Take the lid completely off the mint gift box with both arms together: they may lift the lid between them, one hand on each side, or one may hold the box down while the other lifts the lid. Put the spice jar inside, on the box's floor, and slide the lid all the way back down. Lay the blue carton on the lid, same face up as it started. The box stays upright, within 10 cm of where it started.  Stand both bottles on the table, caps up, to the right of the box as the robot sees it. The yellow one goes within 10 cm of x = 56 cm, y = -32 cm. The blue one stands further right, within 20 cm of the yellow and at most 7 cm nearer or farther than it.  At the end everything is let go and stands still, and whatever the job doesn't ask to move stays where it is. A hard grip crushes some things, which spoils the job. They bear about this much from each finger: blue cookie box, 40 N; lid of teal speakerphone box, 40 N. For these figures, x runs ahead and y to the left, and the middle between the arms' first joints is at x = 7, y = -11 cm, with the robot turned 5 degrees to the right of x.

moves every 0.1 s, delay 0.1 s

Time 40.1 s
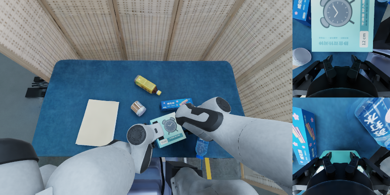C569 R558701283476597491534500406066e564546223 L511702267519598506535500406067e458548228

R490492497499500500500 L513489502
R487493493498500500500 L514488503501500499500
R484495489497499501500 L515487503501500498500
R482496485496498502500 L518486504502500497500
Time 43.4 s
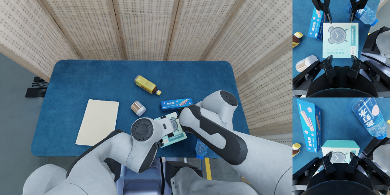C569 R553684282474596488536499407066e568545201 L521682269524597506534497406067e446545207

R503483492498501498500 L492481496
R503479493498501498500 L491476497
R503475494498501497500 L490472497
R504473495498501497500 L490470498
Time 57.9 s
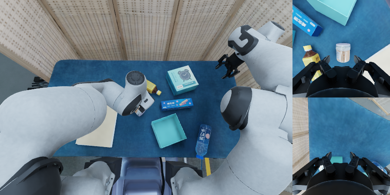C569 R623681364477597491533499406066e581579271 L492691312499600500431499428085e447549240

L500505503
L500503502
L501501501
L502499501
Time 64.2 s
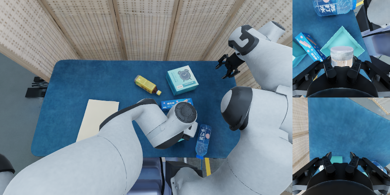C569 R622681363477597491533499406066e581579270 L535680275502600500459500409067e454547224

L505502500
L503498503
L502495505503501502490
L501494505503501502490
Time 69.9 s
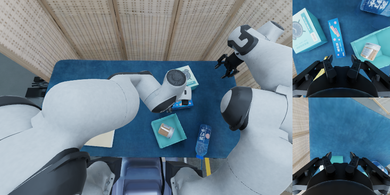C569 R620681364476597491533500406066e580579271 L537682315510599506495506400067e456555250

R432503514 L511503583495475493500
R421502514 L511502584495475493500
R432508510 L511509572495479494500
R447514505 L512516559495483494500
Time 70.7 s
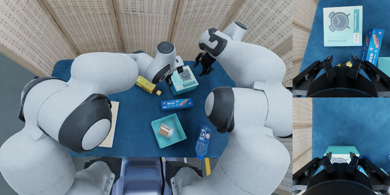C569 R590689372477597491533499406066e571579273 L538689353517598508532502405067e458571271

R502503498 L509500500
L506496501
L505495501
L504496500
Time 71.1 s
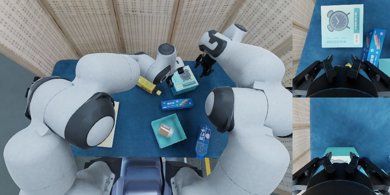C569 R591690371477597491533499405066e571579273 L539691353518598507532501405067e459573272

L504498499
L503499498
L501500498
hold
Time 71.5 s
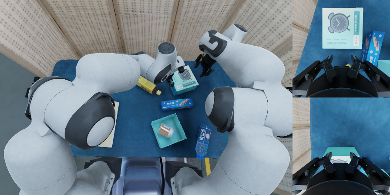C569 R591690371477597491532499405066e571579273 L540690353519598507534500406067e460573272

hold
hold
hold
hold
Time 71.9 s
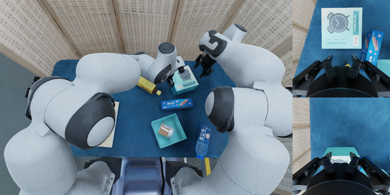C569 R591690371477597491532499405066e571579273 L540690353519598506533499406067e460573272

hold
hold
hold
hold
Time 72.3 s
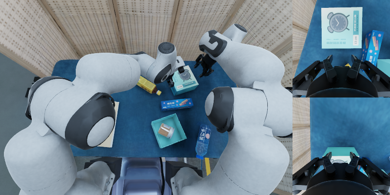C569 R591690371477597491533499406066e571579273 L540690353519598506533499406067e460573272

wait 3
R501509499499500506500 L502509500
R501518498497500511500 L504519500
R501531498496500510500 L505531501
R502542500497500507500 L506540502
R498539503498500504500 L509537505
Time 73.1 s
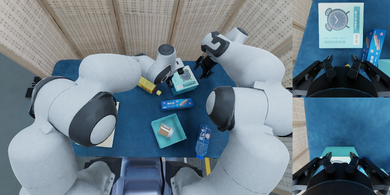C569 R591694369471595490532500405066e572581274 L540695352518598504533498406067e461575274

R492532506499500503500 L511530507
R489519508 L514516509503500500500
R488508508 L515505510504500500500
R485503506500499502500 L519496511505500499500
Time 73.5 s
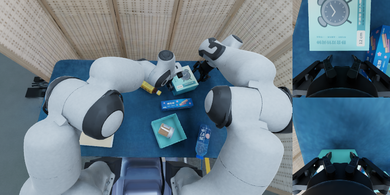C569 R589703367468594488532499405066e573585276 L542704352519598503533497406067e463580277

R481502503499499503500 L521493510505500497500
R477502501498500504500 L522492510505500496500
R471502498497499506500 L526492510505500495500
R470493495497499506500 L525483507505500495500
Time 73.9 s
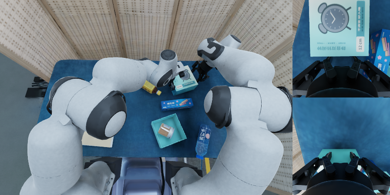C569 R588703368468594488533499406066e573584276 L545703354519598504532498405067e465581277

R470483493497499506500 L524474505505500495500
R469458488497499505500 L523448499505500495500
R467434481496499505500 L521424493505500495500
R465419469495499505500 L518406481504500496500
R462412459494499505500 L515398470504500495500
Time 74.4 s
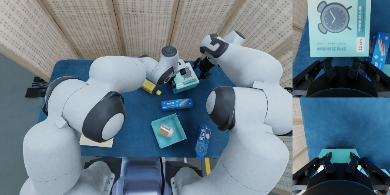C569 R588693369468594491533502406066e573579273 L545695355519598505533499405067e463577274

R456427440494498505500 L509410451504500495500
R451445425494498505500 L504427436504500495500
R446469406495498505500 L497450418505500496500
R442485394495498504500 L493467406506500496500
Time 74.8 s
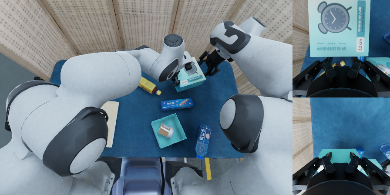C569 R587672361467594492533504406066e571566261 L544673347519598506533499405067e459564263

R441494388497497504500 L491476400507500496500
R440496386498497504500 L490480397508499496500
R440494386499497504500 L489479398509499497500
R441491388500497503500 L488478400510500497500
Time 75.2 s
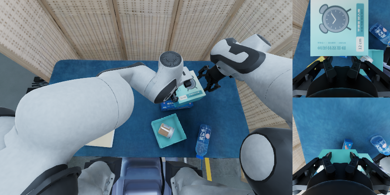C569 R580670332465593491533503406066e569552238 L537667317518598505533499406067e453551239

R442489390501497503500 L487478402511500497500
R443488392502497503500 L487478403512500496500
R446490399502497503500 L488481411512501496500
R449493406502498503500 L490484418512501496500
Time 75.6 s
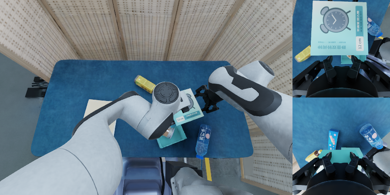C569 R573670306464593492533505406066e567545216 L530665292516599506534500406067e449545215

R456501425501498502500 L496493438511501496500
R462508441 L501501454509501496500
R468513459 L507506472508501495500
R473515471497498501500 L512510484507501495500
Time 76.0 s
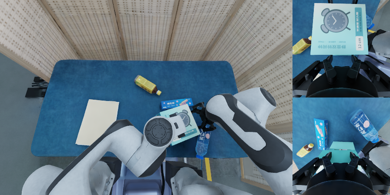C569 R565672283462593496533510406066e564546191 L523665268515598511534506406067e439548191

R476509482497497501500 L516506494506500494500
R478503488496497501500 L517501500505500494500
R478499492497497502500 L518497504505500494500
R478497494497497502500 L518495505505500495500
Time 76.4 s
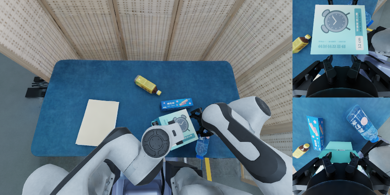C569 R564676279463593497533510406066e564547188 L522669264515598512533507406067e437548189

R478496494497497502500 L518495505505500495500
R478496494497497502500 L518495505505500495500
R478496494497497502500 L518495505505500495500
R478496493496497502500 L518495505505500495500
R479501492497497502500 L519501504505500495500
R479505491497496503500 L519507502506499495500
R480511489497496503500 L520514501506499495500
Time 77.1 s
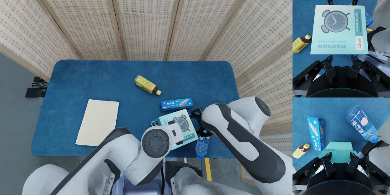C569 R565676279464593497533510406066e564547188 L522669264515598513533507406067e438548190

R480514488497495503500 L521519500506499495500
R477514490496496504500 L519517504505499495500
R474513493496496504500 L516513507505499495500
R470509498496496504500 L512506513505500495500
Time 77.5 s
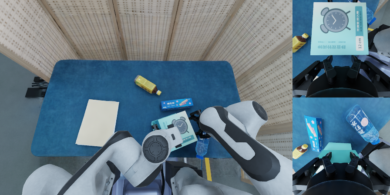C569 R565680278464593498534511407066e564547189 L522675263515598514534509406067e440548193

R466507502496496503500 L509500516505500495500
R464505505495497503500 L507496519505500495500
R462504506495497503500 L505493521506501494500
R463503506494497503500 L505493522505501494500
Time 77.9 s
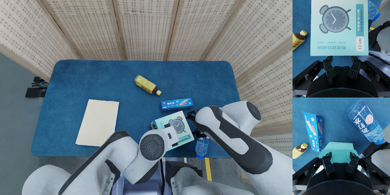C569 R562682279464593499534512407066e565546193 L519679264514598514535508407067e442547196

R462503506493497503500 L505494522505501494500
R464504503491497502500 L508498519503500493500
R467505501490496500500 L510501518502500492500
R469507499489496500500 L513504516501500492500
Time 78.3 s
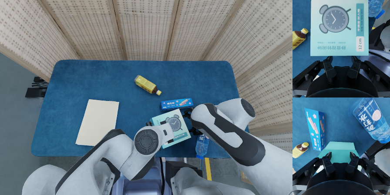C569 R558683282464593499534512407066e566545196 L515680267514598513535507407067e442547198

R470507498488497500500 L514505515500500492500
R471508497488497499500 L515505515500500492500
R471507496488497499500 L516504515501500493500
R473505496489497500500 L517500514502499494500e511499519
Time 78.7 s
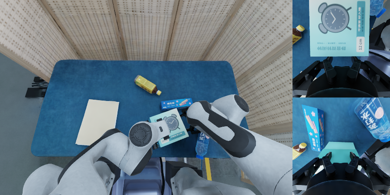C569 R556684283465594495535508406066e565545201 L513684268517598508535502406067e444546204

R475503495490497500500 L519495513504499494500
R477502494491497501500 L521491513505500494500
R478500494492497501500 L522489513505500495500
R478500494492497501500 L522488513505500495500
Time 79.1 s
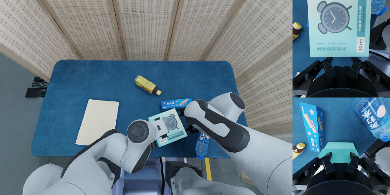C569 R555685283466594493535505407066e565545204 L512687268518598506535500406067e445545207

R478499494492497501500 L522488513505500495500
R478499494492497501500 L522488513505500495500
R478499494492497501500 L522488513505500495500
R478504494491497501500 L522492514505500495500
R478508495491497501500 L522496514504500495500
R478514495491497500500 L523502515504500495500
R478520496491497500500 L523507516504500495500
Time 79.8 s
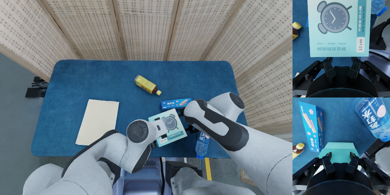C569 R555686283466594492535504407066e565545205 L512688268518598506535499406067e446545209

R478524497491498501500 L524511517505500495500
R478527497492498501500 L524514518505500495500
R478528498493497502500 L525514518505499495500
R478528499493497502500 L525514518504499494500
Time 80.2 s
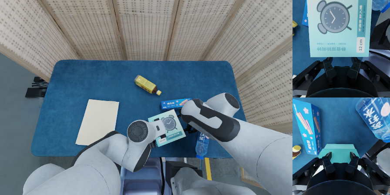C569 R555691283467594490535502406066e564545212 L511693268518598506535499406067e450546216

R478524498493496502500 L526511518504499494500
R478521498493496502500 L525508517505499495500
R478517497494496503500 L525505516505499495500
R477515497494496503500 L525503516505499496500
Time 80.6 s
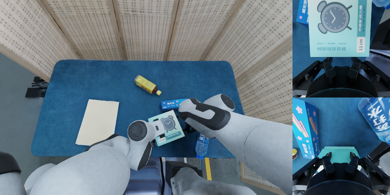C569 R555697284468594489535501406066e563546220 L512699269519598505535498406067e455547224

R477514496494497503500 L525502515505499496500
R476513496494496503500 L525501515505499496500
R476510497495496503500 L524498516505499495500
R476507496495496503500 L524496516505499495500
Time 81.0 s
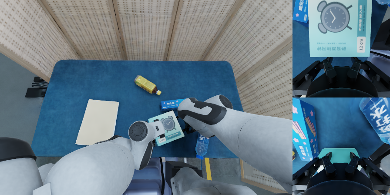C569 R555700284468594489535501406066e563546224 L512701269519598505535498406067e458548228

R476506496495497503500 L524495516504499495500
R476505496495497503500 L524495516504499496500
R476505496495497503500 L524495516504499496500
R476505496495496503500 L524495516504499496500
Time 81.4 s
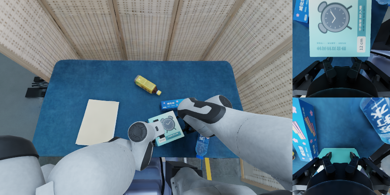C569 R555700284467594489535501406066e563547225 L512702269519598506535499406067e458549229

R476505496495496503500 L524495516504499496500
R476505496495497503500 L524495516504499496500
R481504499495497502500 L518495513504499497500
R486503502496498502500 L512495511503500497500
R493502505497498501500 L503495508503500498500
R500501509498499500500 L494495505502500499500
R503500511 L489495503502500500500
R507499513499500499500 L484495500501500501500
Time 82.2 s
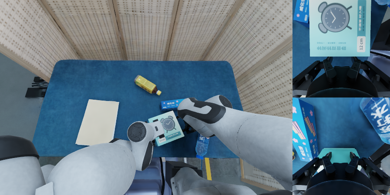C569 R555700284467594489535501406066e563547225 L512701269520598506535499406067e458548228

R509488514 L483484500
R510478514 L483472499
R514460511497505500500 L487455506502501502500
R517445507495510500500 L490443513504501504500
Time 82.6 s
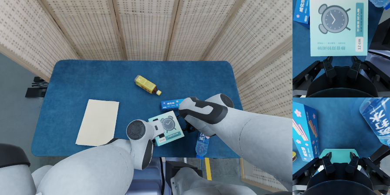C569 R557698285468594489535500406066e564546223 L512699268521598503534495406067e456547224

R526451498491526500518 L505451531504503506518
R533462488488539499518 L519464546505504508518
R538476479484548498515 L535481558503505509515
R540487472481553498507 L546495562500505509506
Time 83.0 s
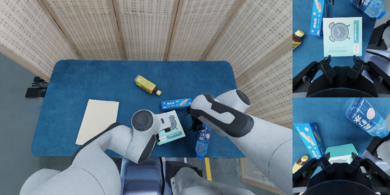C569 R563687285464593491509493401081e566545210 L517684277517598505528500404082e450546213

R540492470479555498500 L555504563497505508500
R540493470479555498500 L562509563495505506500
R541492471479556498500 L566511563494505506500
R541491471479556498500 L566512563494505506500
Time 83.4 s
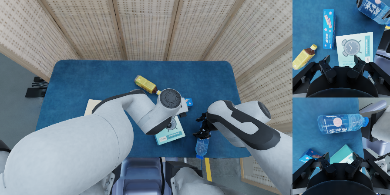C569 R574686276459591495455475414085e565545202 L532680295508600506520504402085e454549233

R541490471479556498500 L563515561495505506500
R541490471479556498500 L561517558496505507500
R542490471479556498500 L547529543498503506500
R542491471479557498500 L534540531499502504500
